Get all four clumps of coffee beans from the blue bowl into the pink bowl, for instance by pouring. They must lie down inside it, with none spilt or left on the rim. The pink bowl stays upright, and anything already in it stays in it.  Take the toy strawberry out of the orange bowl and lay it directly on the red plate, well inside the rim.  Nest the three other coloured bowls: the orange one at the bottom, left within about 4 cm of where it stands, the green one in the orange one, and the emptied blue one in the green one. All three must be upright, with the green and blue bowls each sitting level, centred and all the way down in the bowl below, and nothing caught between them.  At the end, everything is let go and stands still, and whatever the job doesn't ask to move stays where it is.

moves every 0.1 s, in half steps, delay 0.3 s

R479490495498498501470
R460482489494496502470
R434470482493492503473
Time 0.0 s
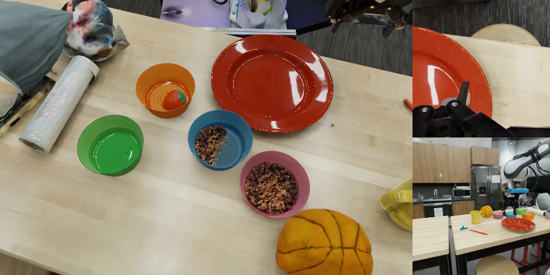C563 R570606359509597521598496480088e543509460

R414458477488490502484
R412452477488490502494
R409448479488490502500
R408446481489488504500
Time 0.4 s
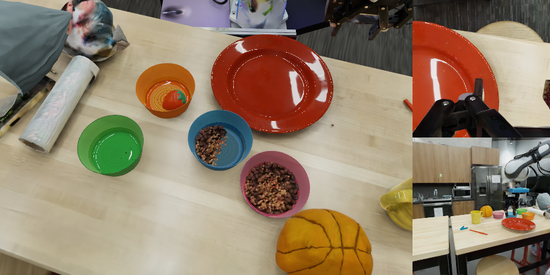C563 R564605357507598519598496482057e542509460

R408448483489488506500
R408446483491488505500
R406446484491488505500
R409446485491488504500
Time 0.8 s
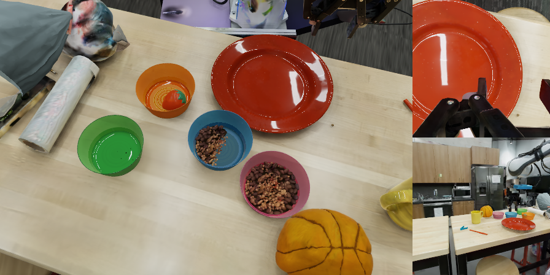C563 R551599353506599513599496487058e541510463

R406444484491488504500
R407444486491488505500
R410444487493490505500
R400434484493490505500
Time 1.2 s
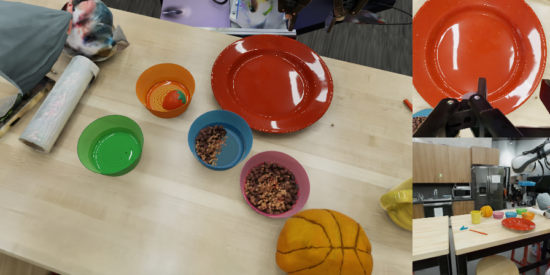C563 R539593350504600507600497492058e541510464

R389424482493490505500
R380414481495490504500
R376410478497490503500
R380408476499492503500
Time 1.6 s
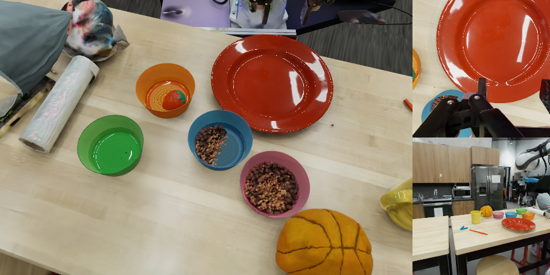C563 R526585347502600502600498496058e540510465

R382408476501494504500
R400418478
R414430481
R443452485
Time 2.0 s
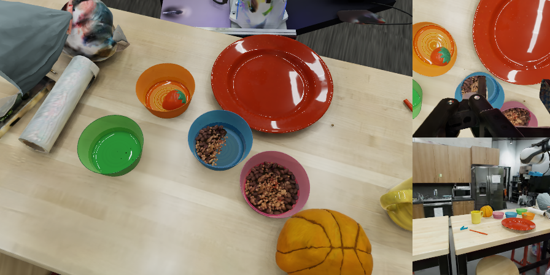C563 R509573345501600498600499499058e538510462

R464472490
R479484495
R485488499
R486490503
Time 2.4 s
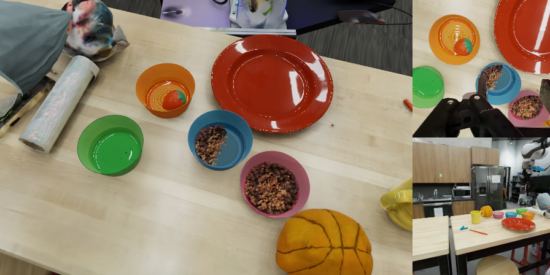C563 R500565342501600498600499499058e537509458

R486488503
R488490502
R492494501
R496498500
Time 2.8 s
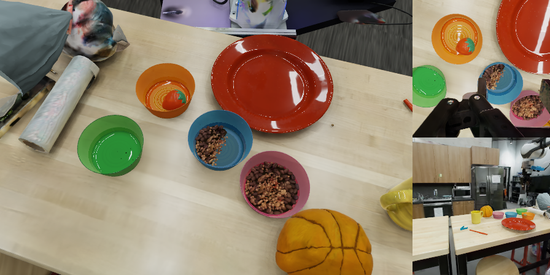C563 R499565342501600500600499500058e537509456

hold
hold
hold
hold
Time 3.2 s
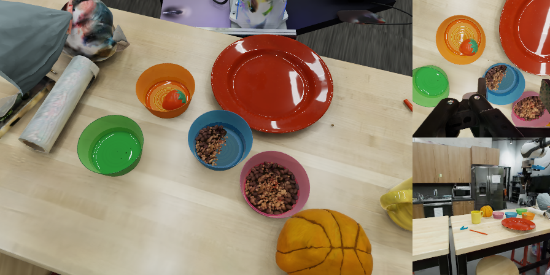C563 R498564342500600500600500500058e537508455

hold
R497518499503492501500
R492536496504486500500
R486564490508476504500
R481588488510470505500
R481582488508474504500
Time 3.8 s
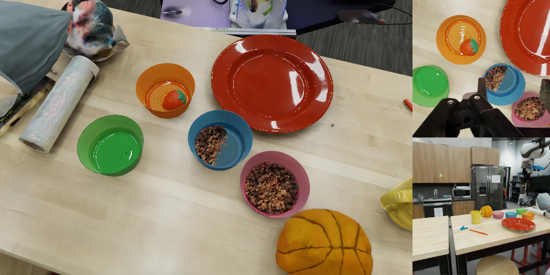C563 R497565342500600501600500503058e537508454

R479588484508470504500
R477588485508468504500
R482578485505470502500
R482584485506470504500
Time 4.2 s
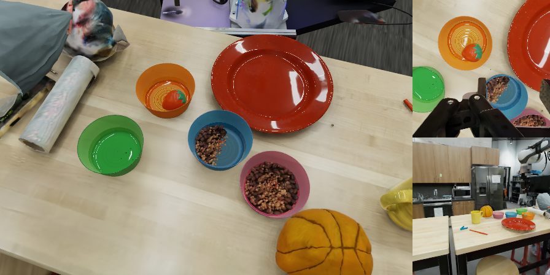C563 R495575341497600508598502517058e536508449

R481590484506466504500
R486582486505470502500
R486586484508468504500
R485590482508466504500
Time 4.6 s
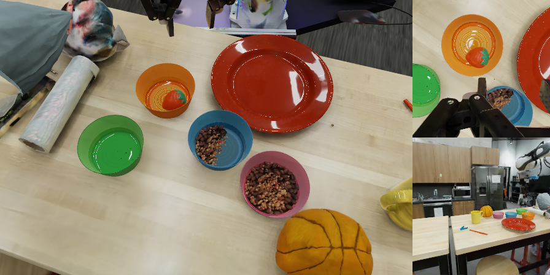C563 R491587339493599513594502533058e535508443

R487580483506470504500
R488578485505472502500
R491568486503474503500
R493560488501476504500
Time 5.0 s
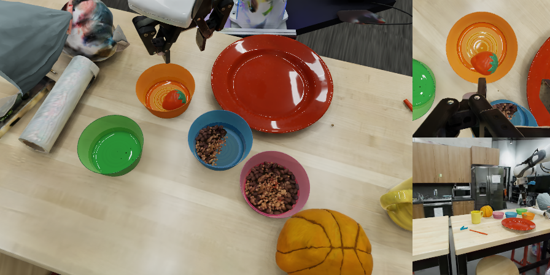C563 R488599337489598518588501548058e534509437

R496552489501480502500
R499540492499484503500
R499534492498486501500
R502528493498488501500
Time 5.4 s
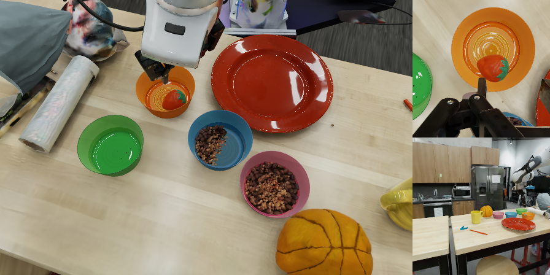C563 R485607336485597521582500558058e534509431

R502528493498490501500
R502526493496490501500
R502528493496492501500
R502528495496492501500
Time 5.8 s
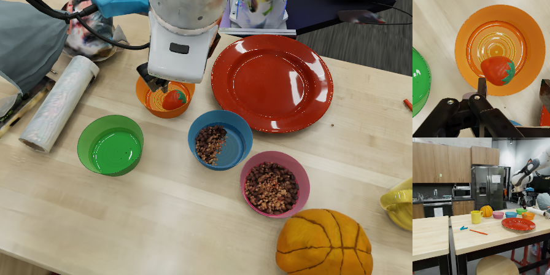C563 R484611335484596522578498562058e533510429

R505522496496494501500
R507516495496494501500
R507510497494496500500
R507508497494498500500
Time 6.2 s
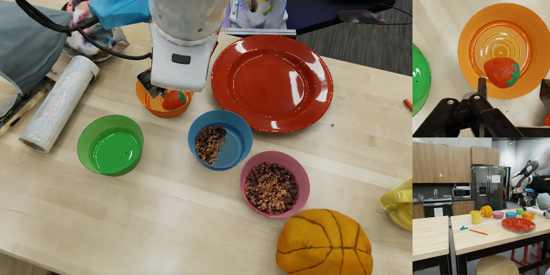C563 R483614335483596523576498565058e533510427

R507506497494498500500
R508506499494498500500
R509506501
R508502504
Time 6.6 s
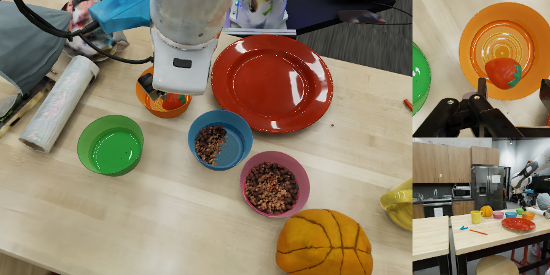C563 R483615334482596523575498566058e533510426

R506498504
R504494505
R501494504
hold
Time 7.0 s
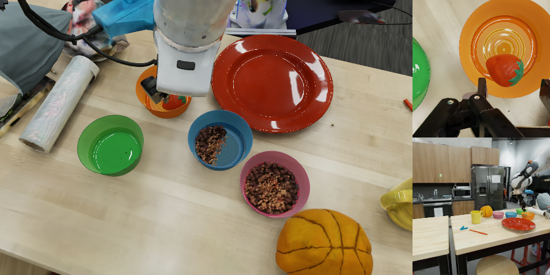C563 R484616334482596521574499567058e533510427

hold
hold
hold
hold
